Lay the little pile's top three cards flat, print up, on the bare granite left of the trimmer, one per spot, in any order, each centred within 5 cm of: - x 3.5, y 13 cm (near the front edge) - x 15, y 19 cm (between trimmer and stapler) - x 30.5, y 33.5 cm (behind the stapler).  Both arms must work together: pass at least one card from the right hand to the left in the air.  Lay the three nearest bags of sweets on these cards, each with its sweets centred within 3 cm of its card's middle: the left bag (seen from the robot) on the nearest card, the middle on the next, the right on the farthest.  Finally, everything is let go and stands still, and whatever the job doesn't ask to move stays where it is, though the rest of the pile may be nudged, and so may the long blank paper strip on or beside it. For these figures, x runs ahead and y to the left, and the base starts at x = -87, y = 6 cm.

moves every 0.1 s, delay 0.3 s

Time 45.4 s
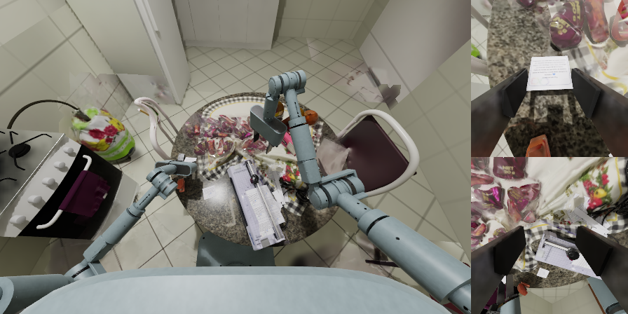C560 R527650350503600503564500423073e560614282 L428691346505583556599500490060e382643230 E500560

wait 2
L500501500
L500503500
L500504500
L500503500
L500503500
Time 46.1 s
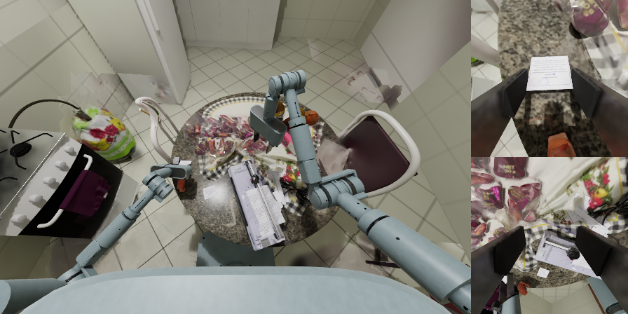C560 R527650350503600503564500423073e561614282 L427691346506582556600500490060e379643228 E500560

L500503500
L500504500
L500504500
L500503500
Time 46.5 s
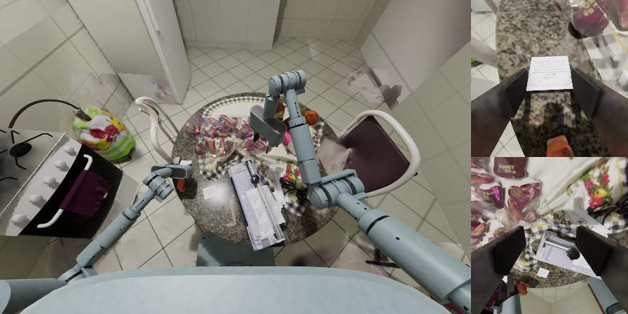C560 R527650350503600503564500423073e561614282 L427692346506582556599500490060e379643228 E500560

L500503500
L500503500
L500500500
L500500500
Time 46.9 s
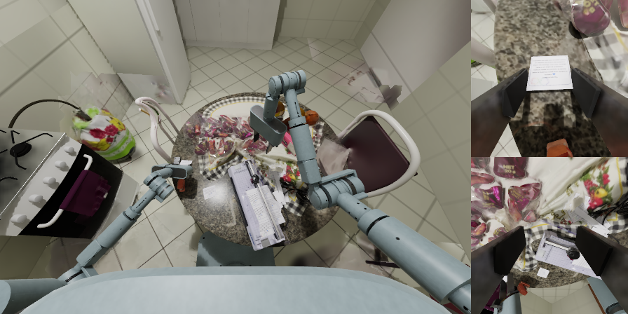C560 R527650350503600503564500423073e561614282 L427693347506582557599500490060e379643228 E500560

hold
hold
L500501500500500500514
L500501500500500500512
hold
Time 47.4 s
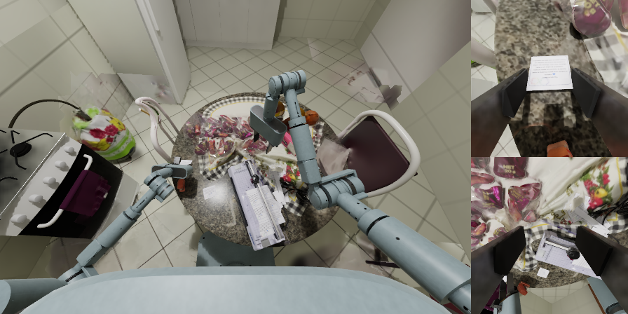C560 R527650350503600503564500423073e561614282 L427693347506582557600500490060e379643228 E500560

hold
hold
hold
L504480505492498500500
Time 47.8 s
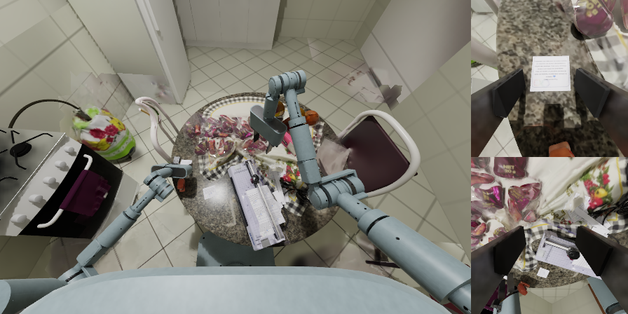C560 R527650350503600503564500423073e561614282 L427693347505582557600500491073e379643228 E500560

L508460510484497501500
L500500500500500500500
L500500500
L499497501
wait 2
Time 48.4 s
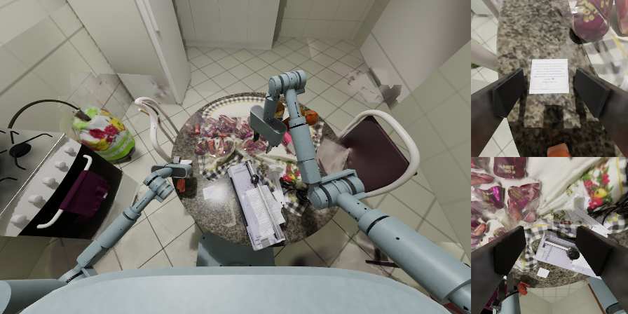C560 R527650350503600502564500423073e561614282 L427692348506581558600500491073e379643227 E500560

hold
L500487500
L500474500
L513471514493498500505
L525472529485497501505
L531466540485497500500
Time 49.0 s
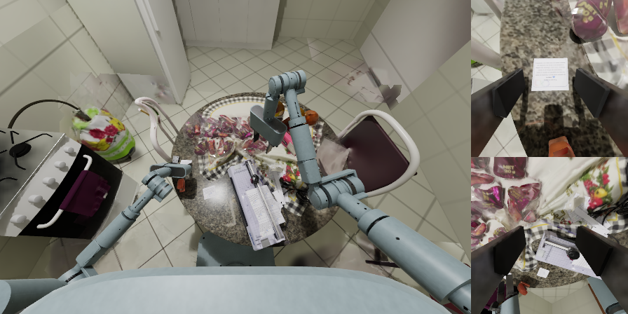C560 R527650350503600502564500423073e560614282 L426687347505581558600500491073e382642234 E500560

L532466539485497500500
L519478524492498500500
L507491510
hold
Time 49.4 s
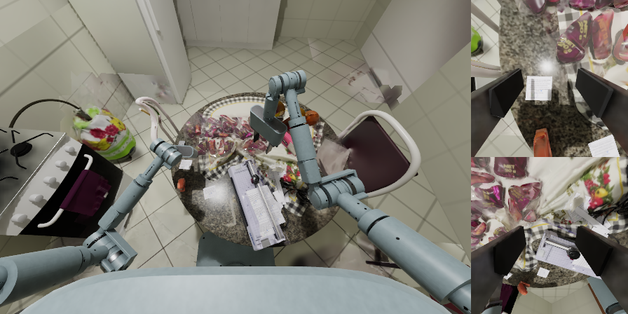C560 R527650350503600502564500423073e561614282 L437676359501594535600500495077e393637256 E500560

hold
hold
hold
R503507500501498500500e503506496
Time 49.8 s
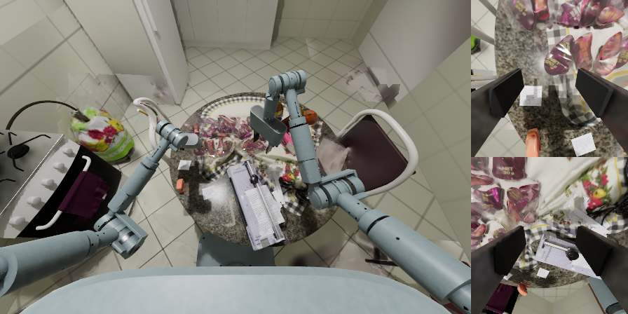C560 R527650350503600502564500423073e562616280 L440672362502593536600499496077e398633265 E500560

R514525500505493499500e514521483
R528544496509486498500e527539465
R537556487512480496500e537549448
R539559476513476494500e543550434
R535553465512474493500e544543427
R526541460510475492500e540532429
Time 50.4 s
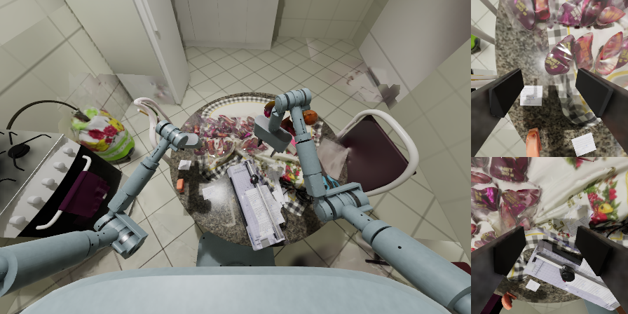C560 R539669353504598517579508439073e572631271 L441676366502593536600499496077e399637268 E500560

R517529462508479493500e533520440
R508516473504486496500e521510462
R504507487500495499500e508503485
R501501498
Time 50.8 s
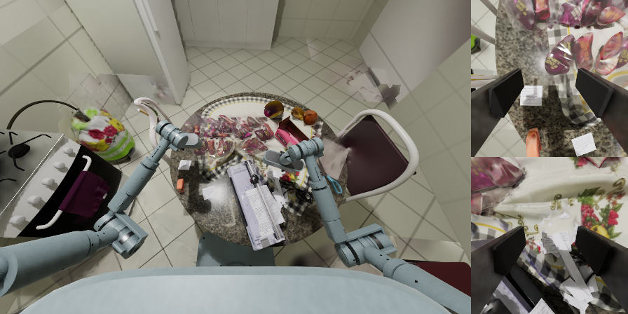C560 R549687338504594535596506473073e587645246 L441676366502593536600499496077e399637268 E500560

hold
hold
hold
R497505499497501495500
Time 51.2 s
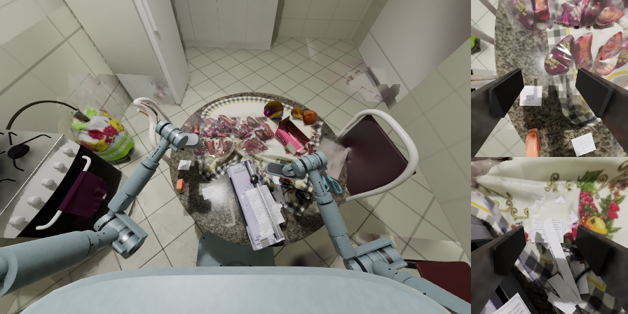C560 R550689335503594535598505478073e590647240 L441676366502593536600499496077e399637268 E500560

R494512500494502490500
R492513502495501491500
R494511502497500496500
R498511501
R501510501
R501508500
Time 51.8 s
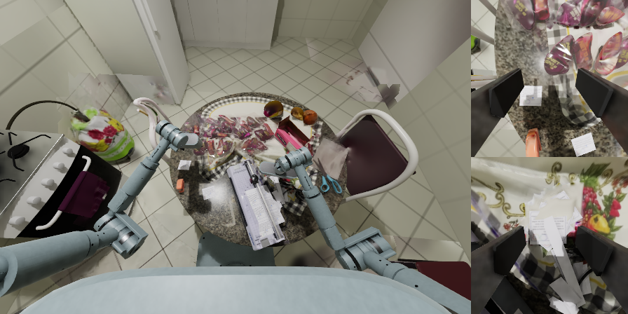C560 R548694335515595528597492477073e585646245 L441676366502593536600499496077e399637268 E500560

R501506500
R501506501
R500504501
R500502498
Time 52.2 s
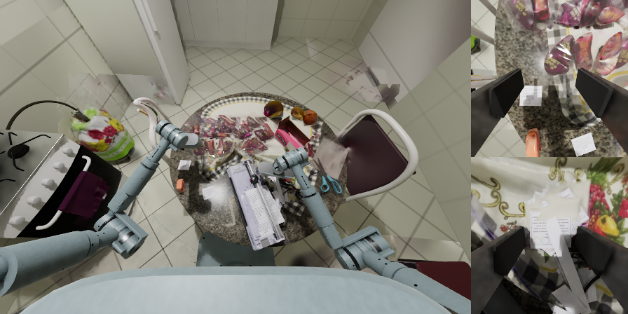C560 R548696337514595529597492477073e585646245 L441676366502593536600499496077e399637268 E500560

R500499498
R499498499
R500499499500500500495
R500500500500500500495
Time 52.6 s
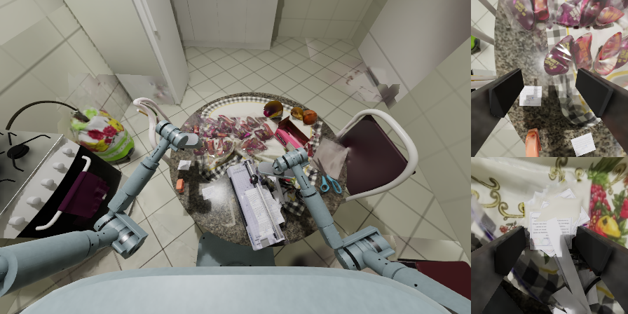C560 R547693333514595529597493477072e584642242 L440672362502593536600499496077e398633265 E500560

R499500500500500500495
R500500500500500500495
R500501500500500500495
R500501500500500500495
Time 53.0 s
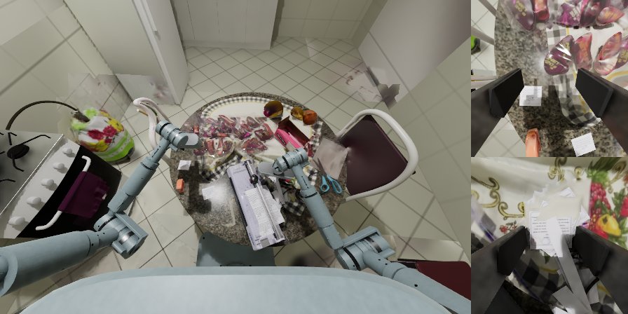C560 R547693333514595529597493476066e584642241 L440672362502593536600499496077e398633265 E500560

R500500500500500500495
R499500500500500500495
R500500500500500500495
R500500500500500500495
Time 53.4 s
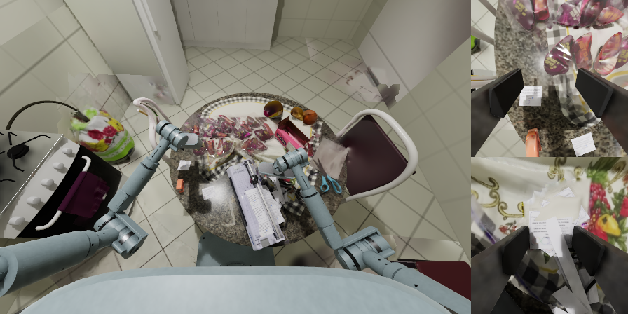C560 R547693333514595529597493476061e584642241 L440672362502593536600499496077e398633265 E500560

R499501500500500500508
R500501501
R501497501
R500496501507500498500
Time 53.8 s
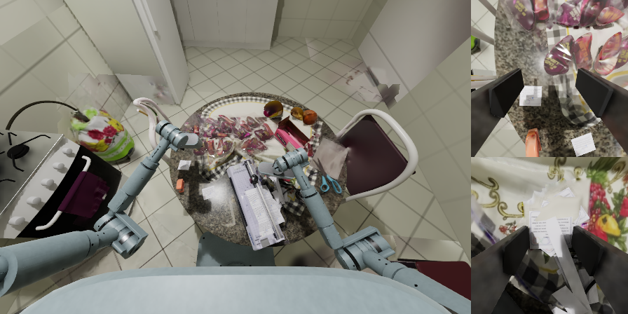C560 R547693333514595529597493476061e584642241 L440672362502593536600499496077e398633265 E500560

R499498503514499496500
R499499503514498496500
R500498505514498496500
R500497510511499497500
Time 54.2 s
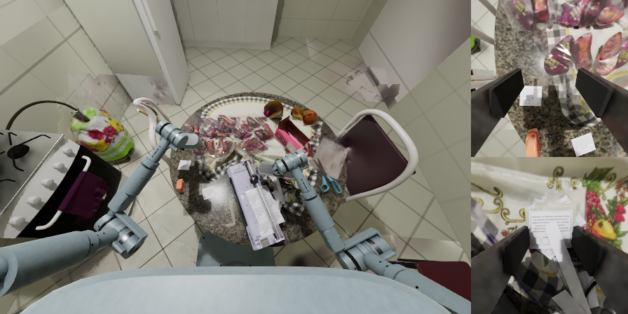C560 R547692334517591539597492476061e585643238 L440672362502593536600499496077e398633265 E500560

R500496512507499498500
R500492516503500499500
R500488519
R500485522498500501500
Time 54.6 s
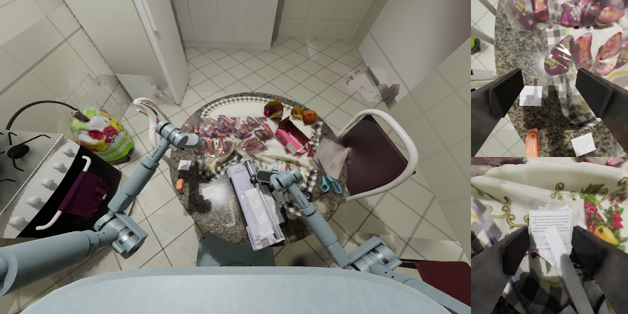C560 R546690337520582554597492477061e588644233 L440672362502593536600499496077e398633265 E500560

R500483523497500501500
R492471503497499501500
R485461482497498502500
R480460475497497502500
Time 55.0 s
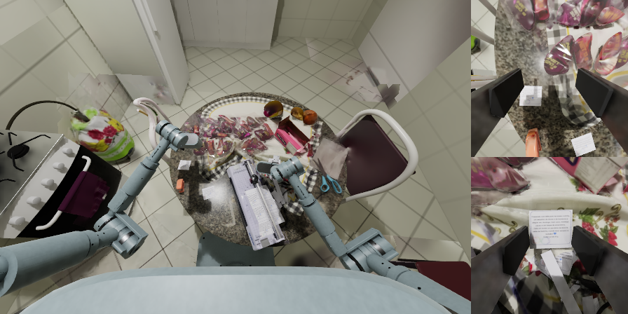C560 R547684346520583552597492476061e586643240 L440672362502593536600499496077e398633265 E500560

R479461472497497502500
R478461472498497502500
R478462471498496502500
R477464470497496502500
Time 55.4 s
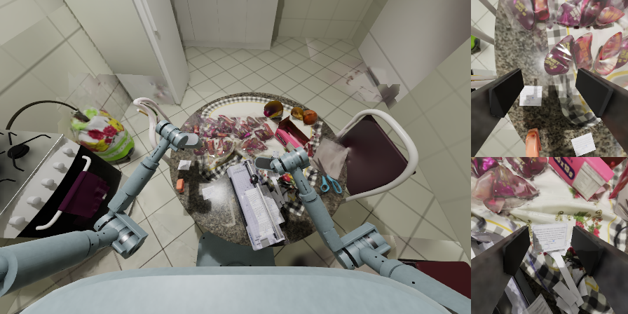C560 R540668336517587547598492480060e580641243 L440672362502593536600499496077e398633265 E500560

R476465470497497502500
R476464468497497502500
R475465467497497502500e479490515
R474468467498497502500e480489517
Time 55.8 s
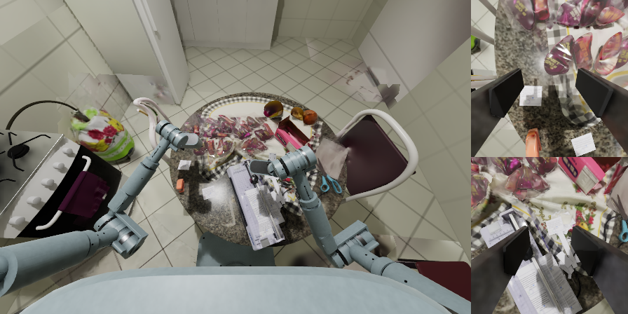C560 R531652322512589543599494485060e571639246 L440672362502593536600499496077e398633265 E500560

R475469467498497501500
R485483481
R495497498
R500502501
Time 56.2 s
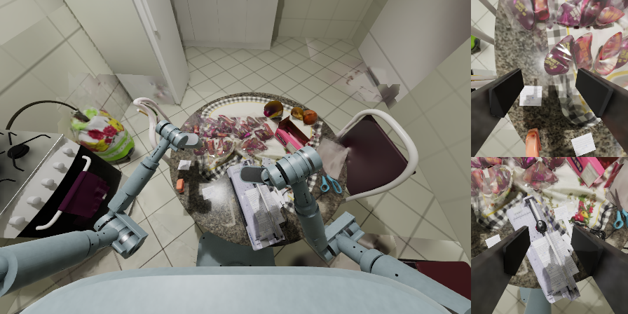C560 R521638307509592539599495490060e563635250 L440672362502593536600499496077e398633265 E500560

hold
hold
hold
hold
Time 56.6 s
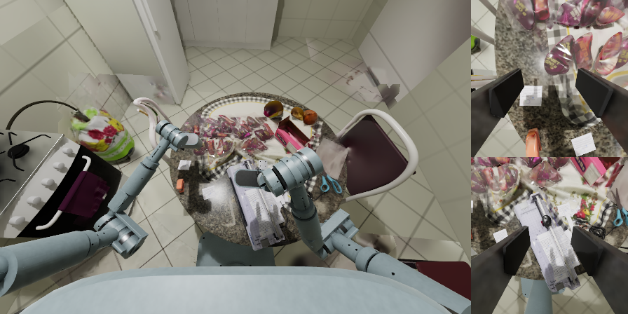C560 R519636306508591540599496491060e560634251 L440672362502593536600499496077e398633265 E500560

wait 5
R500500500500500500514
R500500500500500500512
hold
hold
hold
hold
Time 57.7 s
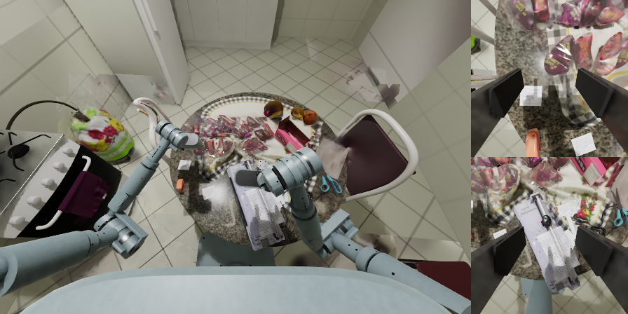C560 R519636306508591540599496491072e560634251 L440672362502593536600499496077e398633265 E500560

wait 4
R501502504e499500500
R504507516497499499500e498499499
R509516530494498499500e495498499
R515526540492498499500e494498497
R521536544490497499500e493497497
R526546542489495499500e493497498
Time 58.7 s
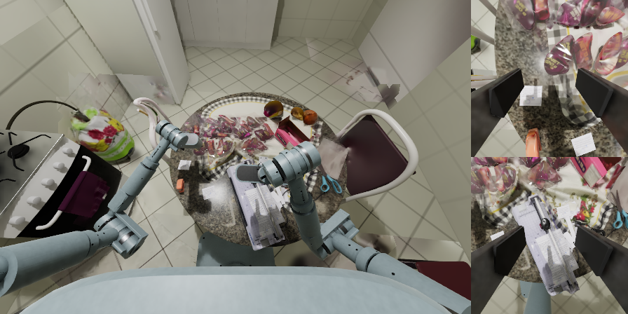C560 R521640313508593537600494492072e559634251 L440672362502593536600499496077e398633265 E500560

R530556537488494499500e494497498
R530561527488494501500e494497498
R528561517489494502500e495497498
R521555507490493502500e496498499
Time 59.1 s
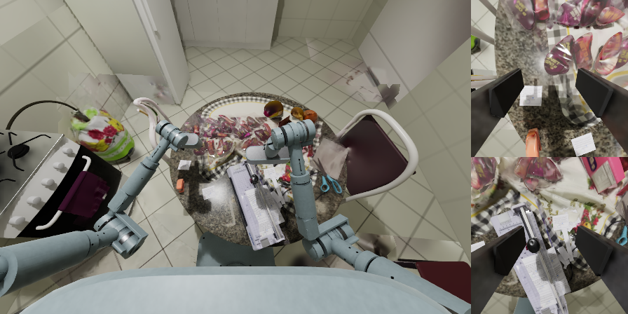C560 R532659332508597523600492502072e556632250 L440672362502593536600499496077e398633265 E500560

R515543501492495502500e497498500
R508526499495497501500e498499500
R503510499e499499500
hold
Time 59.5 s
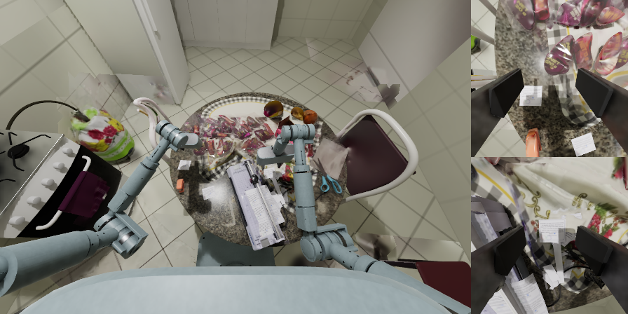C560 R542682338504599509599495513072e554632249 L440672362502593536600499496077e398633265 E500560

hold
hold
hold
R499506499499501498500
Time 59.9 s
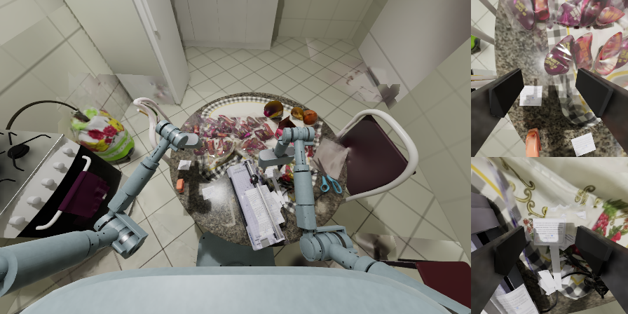C560 R542684337503600507599496514072e554632249 L440672362502593536600499496077e398633265 E500560

R500513498499501495500
R500515498499501494500e514504505
R499512498499501496500e519506508
R503510500
R502511500
R501510500
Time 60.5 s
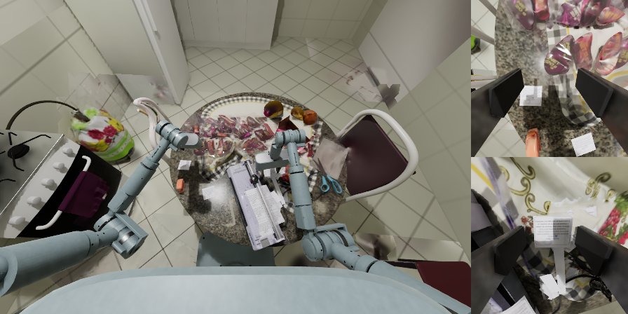C560 R543694339510599505599489513072e558636253 L441676366502593536600499496077e399637268 E500560

R500509500e515504505
R500507500e518504506
R503503501
R501501499
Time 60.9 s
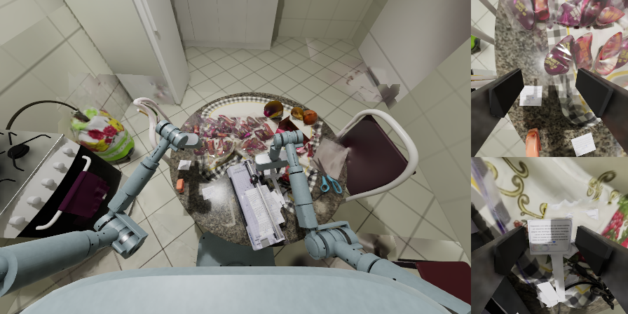C560 R544697340510599506599489513072e561637254 L441676366502593536600499496077e399637268 E500560

R499499499
R500498499e507501504
R500499499e507501504
R501500500499500500495
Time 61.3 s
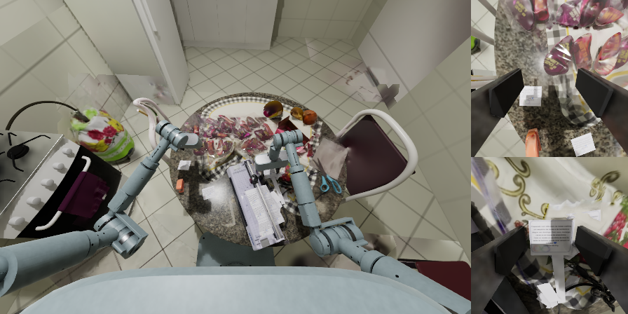C560 R542693337510599506599489513072e563634253 L440672362502593536600499496077e398633265 E500560

R500500500499500500495
R500500500500500500495
R500501500500500500495
R500501500500500500495
